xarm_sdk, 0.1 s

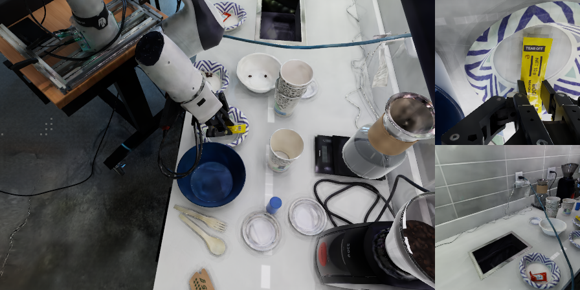R 675 -29 37, 35 31 -88, -52 85 9, 23. Camera 924 -353 723, -31 34 -89, 75 66 0
arm.set_servo_cartesian([674.8, -28.7, 37.5, 174.4, 27.3, -150.9])
arm.set_gripper_position(225)

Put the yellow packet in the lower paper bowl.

arm.set_servo_cartesian([669.9, -31.4, 60.4, 174.2, 26.5, -151.0])
arm.set_gripper_position(329)
